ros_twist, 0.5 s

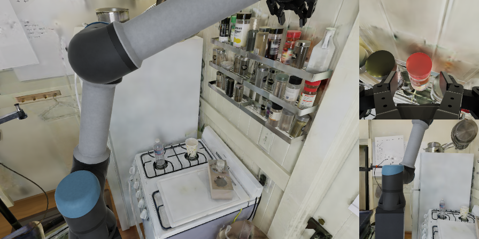R 734 -71 913, 67 11 -73, 17 -99 0, 54. Camera 41 -473 999, 46 70 -54, 84 -55 0

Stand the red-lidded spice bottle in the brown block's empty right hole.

twist: {linear: {x: 0.057, y: 0.008, z: -0.062}, angular: {x: 0.00, y: 0.00, z: 0.00}}
gripper: {position: 0.054}
